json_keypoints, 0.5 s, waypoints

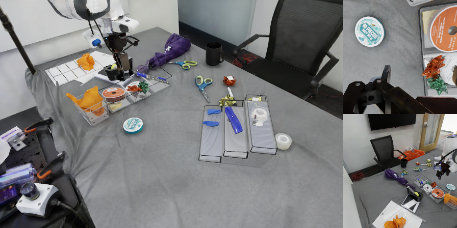R 522 13 170, -6 -9 -99, 15 98 -10, 88. Camera 265 -723 632, 39 62 -68, 81 -58 -6
{"arm": {"points": [529.5, 24.1, 288.8, 513.8, -39.7, 174.9, 530.0, 66.1, 164.1]}}

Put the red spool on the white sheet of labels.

{"arm": {"points": [481.6, 84.2, 267.4, 461.2, 20.9, 153.9, 461.5, 128.5, 145.1]}}
